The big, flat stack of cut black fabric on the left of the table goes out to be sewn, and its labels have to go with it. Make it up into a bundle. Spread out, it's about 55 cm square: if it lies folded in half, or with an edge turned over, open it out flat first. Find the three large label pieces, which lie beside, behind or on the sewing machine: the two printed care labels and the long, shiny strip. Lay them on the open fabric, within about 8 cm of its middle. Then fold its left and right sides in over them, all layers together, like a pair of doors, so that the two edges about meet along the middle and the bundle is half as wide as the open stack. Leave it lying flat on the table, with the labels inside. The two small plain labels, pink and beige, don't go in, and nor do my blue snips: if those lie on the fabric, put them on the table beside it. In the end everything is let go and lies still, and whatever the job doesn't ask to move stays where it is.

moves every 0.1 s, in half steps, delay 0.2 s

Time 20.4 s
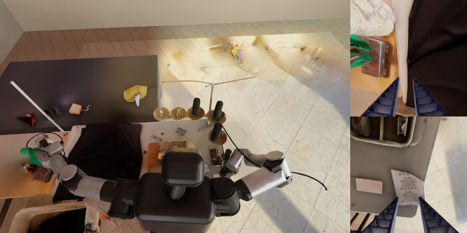C555 R595832343500600500597500524038e622709319 L312807362469594513595531502027e386728317

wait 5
R501494503500502500490e501496498
R506482507500508500490e502486492
R508466515501516503490e503474484
R508448521504520506490e506464474
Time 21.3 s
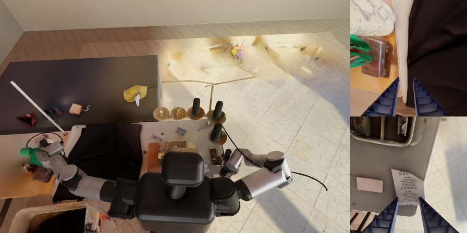C555 R595830344500600500598500522038e622707318 L312807362469594513595531502027e386728317

R504434529507526508490e509458462
R494422532507532512490e509458453
R480412533509536519490e509460444
R465404537511536527490e511468434
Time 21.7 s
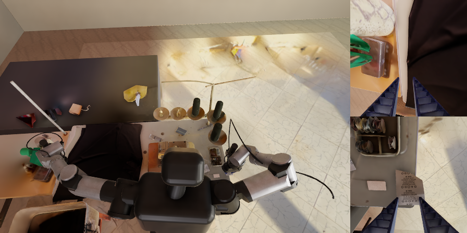C555 R596818348494600504600506503038e624700310 L312807362469594513595531502027e386728317

R447398537512534535490e511480430
R431392538514532540490e510492427
R418386539516528545490e509504429
R410380535516524552490e509518434
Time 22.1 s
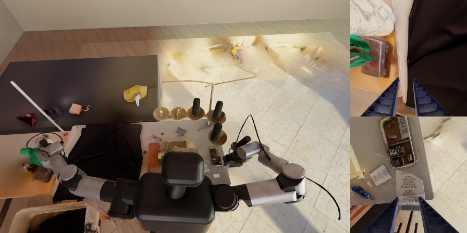C555 R585797356473595516593530479038e626696297 L312807362469594513595531502027e386728317

R407376534516518554490e509532438
R408374527516512554490e509542449
R416378518516508552490e506544459
R428388512514504546490e506542469
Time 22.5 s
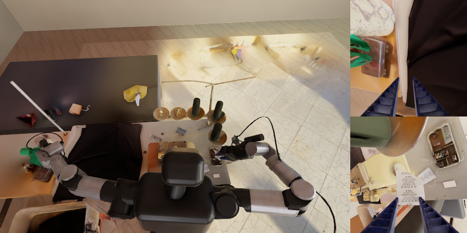C555 R566772362443576531571565471038e628700285 L312807362469594513595531502027e386728317

R442404506513500537490e503538479
R459426503509498528490e501530487
R476456500505498518490e501518494
R490482502504500506490e501506498
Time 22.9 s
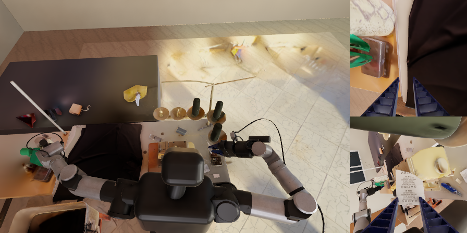C555 R554752363425555537549584477038e628707279 L312807362469594513595531502027e386728317

R499496502
hold
hold
hold
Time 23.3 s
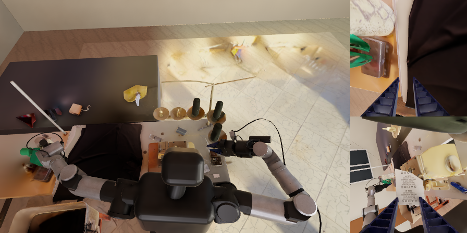C555 R553750363423552538547585478038e629709278 L312807362469594513595531502027e386728318

L510504511501498498500e504502511
L537512544506498492500e508506517
L575522586515496483500e512512526
L616528625524494473500e518516533
L656522657527494466500e522516542
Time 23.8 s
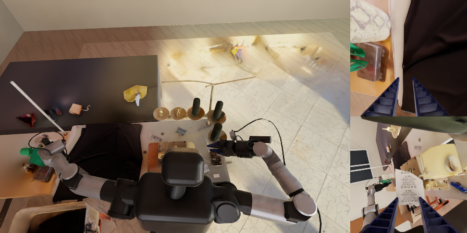C555 R553750363423552538547585478038e629709278 L319809370475595517597525506027e387729321

L693508677525496461500e529514551
L724488683525498456500e535510561
L748466678522500453500e542506562
L761446658516504452500e548500567
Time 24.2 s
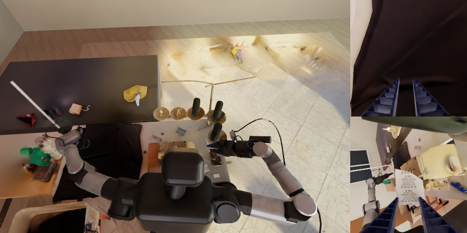C555 R553750363423552538547585478038e629709278 L357811405500594535599495514027e393732330

L769426638511506452500e551494566
L760414605507508457500e550488559
L742408574503510461500e547484551
L715412546499512469500e545480545
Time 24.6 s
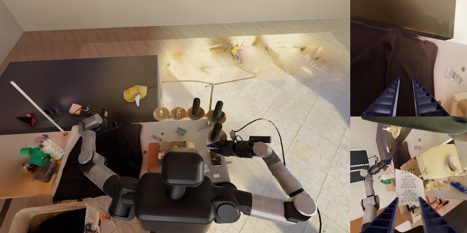C555 R553750363423552538547585478038e629709278 L411798433532585542591460511027e402731342

L676424525498510477500e540482537
L630442510497508483500e530486525
L576466503498506490500e519490516
L529488500e508494506
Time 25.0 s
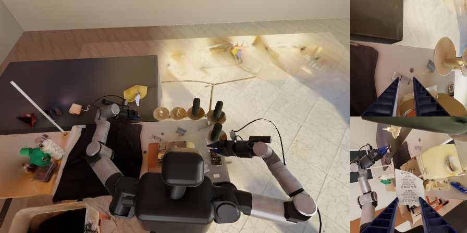C555 R553750363423552538547585478038e629709278 L448782440550577539582443507027e409728349

L504500500
hold
hold
hold
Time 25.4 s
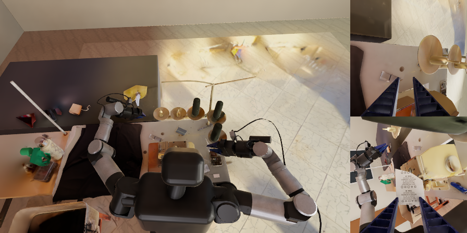C555 R553750363423552538547585478038e629709278 L451780440552577538581442506027e412727351

L513496500e504498502
L549478499498504495500e513494510
L602454495496508489500e526486519
L647430483492510483500e536476526
L680412465491516482500e545468530
L697402443487518485500e555460533
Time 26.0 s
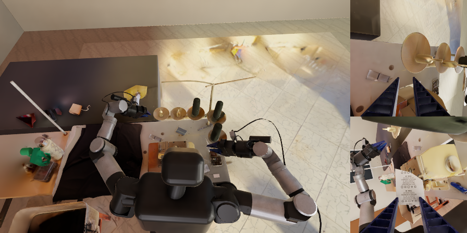C555 R553750363423552538547585478038e629709278 L470772438559574533577436506027e416724354

L706398415484520488500e563452530
L701400387481524493500e567446527
L686412364480524500500e571442522
L663428351480522506500e568440514
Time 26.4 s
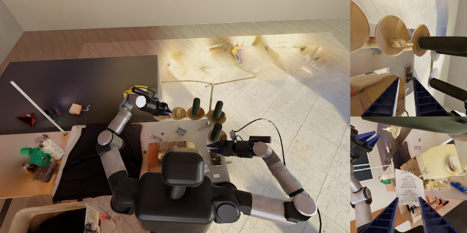C555 R553750363423552538547585478038e629709278 L510752422569571515571430506027e428715360

L633446344481520511500e565440506
L605464348483516516500e562442500
L576480361487514518500e555448497
L552492385491510518500e545456493
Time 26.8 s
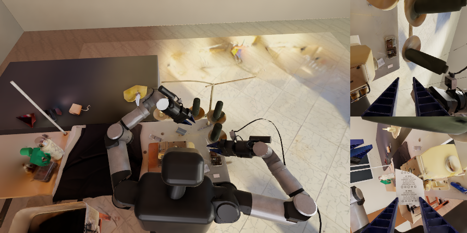C555 R553750363423552538547585478038e629709278 L539739391565576496576435507027e441704362

L531498415495506515500e534468494
L516502448498504510500e522480495
L505502480e510492498
hold
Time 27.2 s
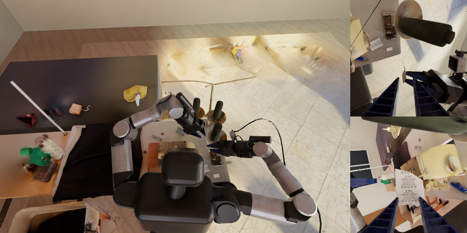C555 R553750363423552538547585478038e629709278 L547738373557582489582444506027e448697361

hold
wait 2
L510520498495494502508
L518538495492488503508
L511532496495492502500
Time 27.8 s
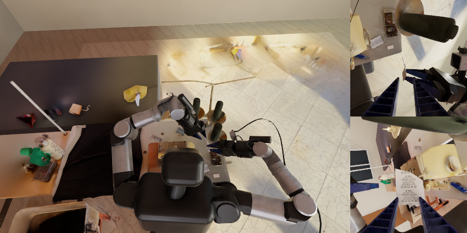C555 R553750363423552538547585478038e629709278 L548739372556582488583444509030e449697361

L509526495499498502500
L515526496
L516528494499498502500
L508516497
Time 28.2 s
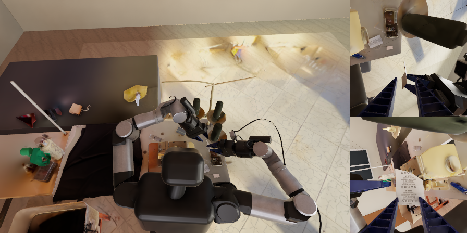C555 R553750363423552538547585478038e629709278 L551745371556582489583445513035e451698361

L505514498
L507516499
L508516497
L508514497
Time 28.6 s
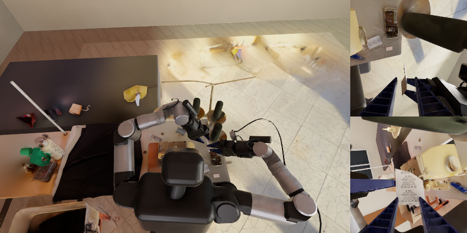C555 R553750363423552538547585478038e629709278 L553748371556582489583446514035e452700362

L507514499
L505514498
L505510498
L503506499498500499465
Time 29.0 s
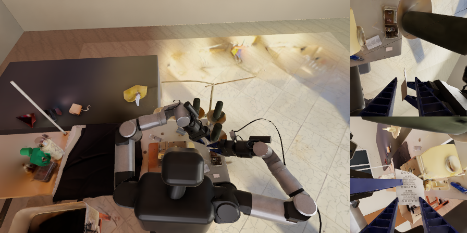C555 R553750363423552538547585478038e629709278 L554750371556582489583446514035e453701362

L500504500498500499465
L499502502500500500479
hold
hold
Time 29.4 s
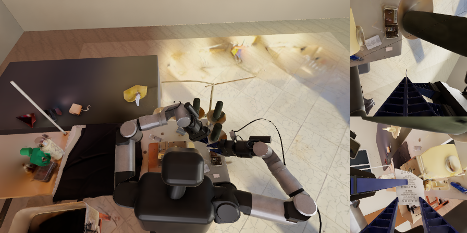C555 R553750363423552538547585478038e629709278 L554751371556582489583446514002e454701362

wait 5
R500500500500500500526
R500500500500500500526
R500500500500500500523
R500500500500500500505
hold
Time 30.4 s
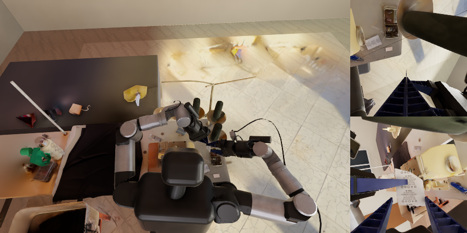C555 R553750363423552538547585478063e629709278 L554751371556582489583446514002e454701362

hold
hold
R509494495
R518488491
R519488493
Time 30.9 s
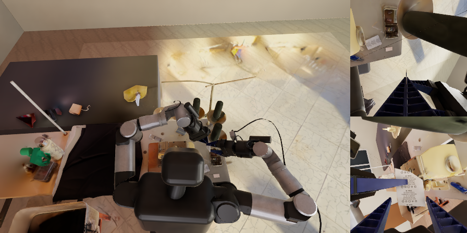C555 R553749363423552538547586478063e628709278 L554751371556582489583446514002e454701362

R510494498
hold
hold
hold
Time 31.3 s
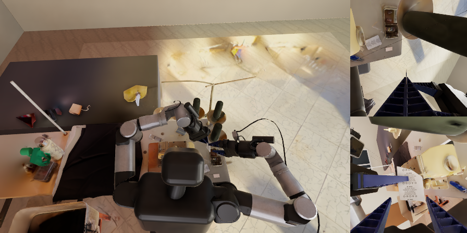C555 R556747362423552538547586478063e628710276 L554751371556582489583446514002e453702362

L472520540503494504499e486510502
L390576634513480515499e444534507
L264650725521464534499e393562503
L319614649512472526499e423544499
L256636624507470537499e413548488
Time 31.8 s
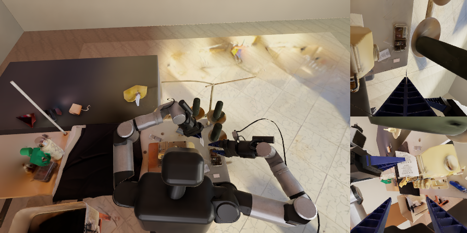C555 R556748362423552538547586478063e628710276 L532766396546588505587454518002e444706362

L147670617508472559499e391558473
L215636576498472546499e416546476
L278594511493482534499e439532476
L313566503496490531499e449522476
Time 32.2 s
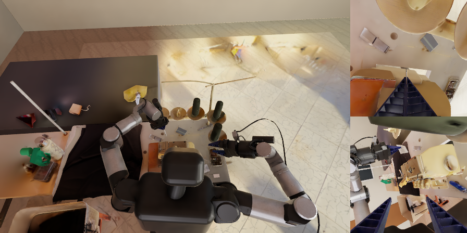C555 R556748362423552538547585478063e628710276 L475794418514598514592481535002e426716359

L364550493494488522499e464516483
L486510493
L505500498
hold
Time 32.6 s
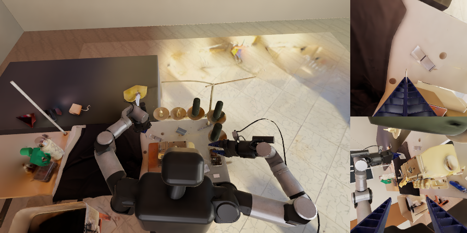C555 R556748362423552538547585478063e628710276 L451802418500599513592494539002e418720356

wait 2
L462516491497500507499e489506495
L360554463490500526499e462520478
L237588416479500550499e429532453
L310562428483498536499e450522465
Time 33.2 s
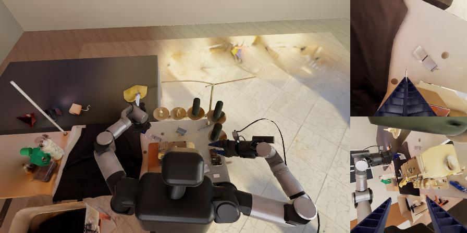C555 R556748362423552538547585478063e628710276 L441806416494599512593502538002e415721354

L294550397475500539499e448520456
L234536357465508552499e436520439
L292526378472498540499e450514452
L357504400476500528499e466506464
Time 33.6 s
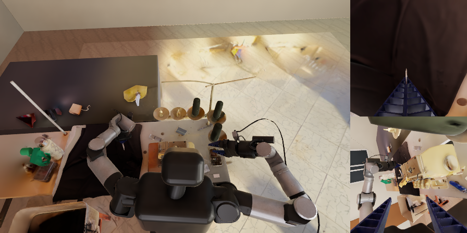C555 R556748362423552538547585478063e628710276 L388818394460591494586540531002e405725346

L385494421479506526499e474504470
L419496438485498517499e482502478
L490502489
hold
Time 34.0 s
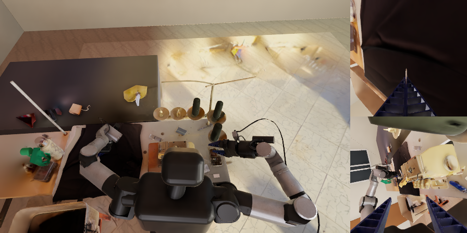C555 R556748362423552538547585478063e628710276 L366818378445582482578557525002e398726338

hold
hold
R503504499497500501500e500502500
R507512499494504499500e502506501
R513526501489508499500e502516501
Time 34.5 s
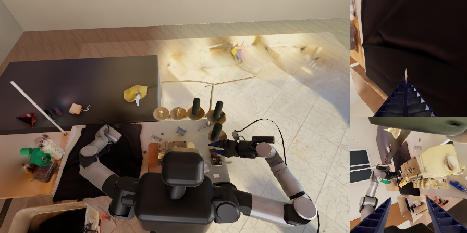C555 R556748362423552538547585478063e628711276 L366818378446582482578557524002e397727338

R518538500485510499500e501526503
R521552499478512499500e502532505
R521564499474514499500e502538510
R519574498470516499500e500546513
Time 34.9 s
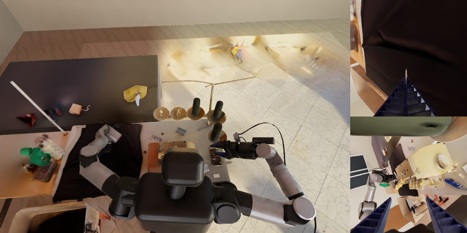C555 R560756362427558537546581464063e629715277 L366818378446582482578557524002e397727338

R515584496466516497500e500552520
R509592495464516496500e497554525
R503598495462516496500e496556531
R495604491460516492500e493558539
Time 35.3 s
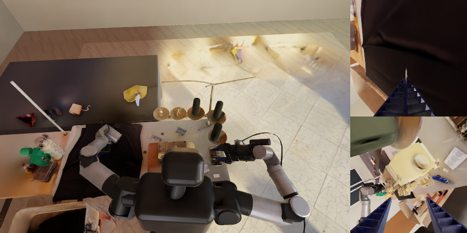C555 R564774361433568530542568440063e628725280 L366818378446582482578557524002e397727338

R489604490461516488500e489556546
R483602490463514485500e486554553
R480600491463510480500e483550560
R479596492466508478500e480544566
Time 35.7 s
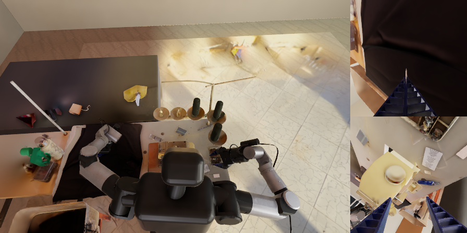C555 R563796359443580517537543418063e626736289 L366818378446582482578557524002e397727338

R480588495472508476500e478536565
R485580495475508473500e476530561
R491568500481508469500e476524561
R496558505488506470500e475518557
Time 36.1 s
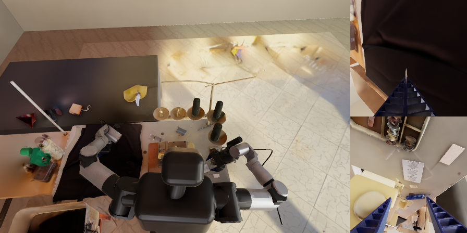C555 R561815358460592501536517408063e622744301 L366818378446582482578557524002e397727338

R498548508491504472500e475512552
R502538510494504475500e478508547
R502526510499502479500e482504538
R503518508499500484500e487502527
